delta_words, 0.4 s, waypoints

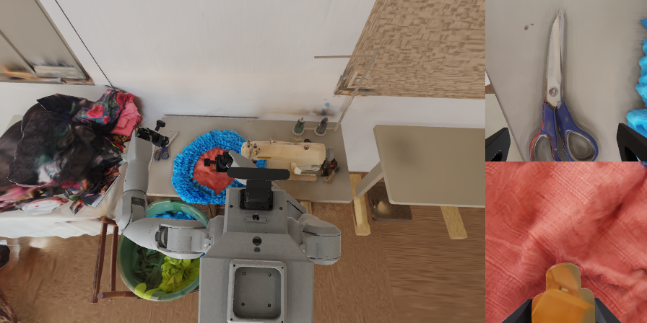R -129 1441 718, -35 92 18, -2 -20 98, 43. L -457 1356 854, 21 88 43, 89 1 -46, 76. Camera 1474, 1 88 47, 100 -1 0

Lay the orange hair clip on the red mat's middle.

R down 9 away 1 tipaway 0 close 43 L right 0 tipaway 0 open 1
